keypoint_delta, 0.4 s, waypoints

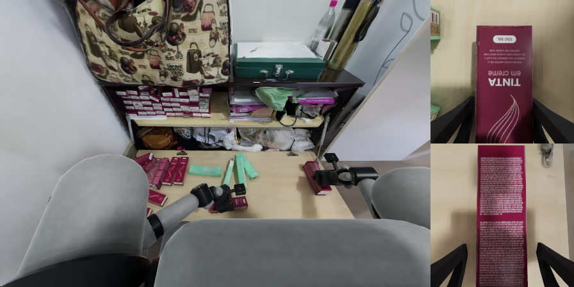R 524 653 394, 2 87 50, 100 -1 -1, 69. L 71 693 284, 51 86 4, 14 -3 -99, 53. Base. Camera 719, 0 72 70, 100 0 0

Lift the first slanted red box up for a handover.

R498501500493500500502501501 L503500499497500516502499482 B500500500
